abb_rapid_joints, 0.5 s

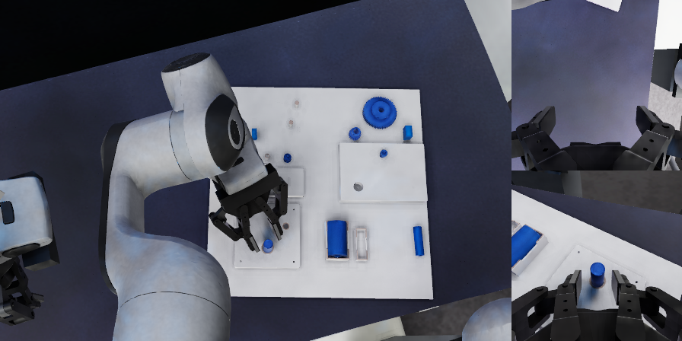R joints -88 -65 110 -118 55 80 109, 318 -40 51, -66 -15 -74, -22 98 0, 34. L joints 0 -40 1 -154 0 112 45, 325 256 304, -3 -1 -100, -100 -1 3, 85. Camera 166 19 990, 27 -8 -96, -28 -96 0
T_ROB_R: MoveAbsJ [-87.7,-65.0,110.1,-118.2,54.9,80.2,108.5], vmax, fine, tool0;
T_ROB_R: g_MoveTo 33.6;
T_ROB_L: MoveAbsJ [0.2,-39.9,1.1,-153.8,0.2,112.0,45.1], vmax, fine, tool0;
T_ROB_L: g_MoveTo 85.0;

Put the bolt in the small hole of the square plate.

T_ROB_R: MoveAbsJ [-83.7,-62.2,102.0,-119.7,49.7,77.2,103.8], vmax, fine, tool0;
T_ROB_R: g_MoveTo 41.7;
